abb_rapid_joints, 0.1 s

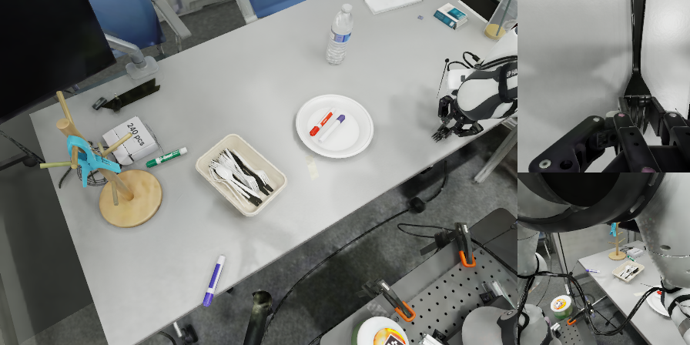R joints -49 33 10 -125 -13 157 -117, 437 -335 19, 1 0 -100, -100 3 -1, 25. Camera 265 411 827, 38 -24 -89, -53 -85 0
MoveAbsJ [-48.8,33.0,9.9,-124.9,-12.9,157.3,-116.5], vmax, fine, tool0;
g_MoveTo 25.2;

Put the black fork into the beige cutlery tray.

MoveAbsJ [-50.5,26.3,12.3,-126.6,-10.5,151.5,-117.5], vmax, fine, tool0;
g_MoveTo 0.0;
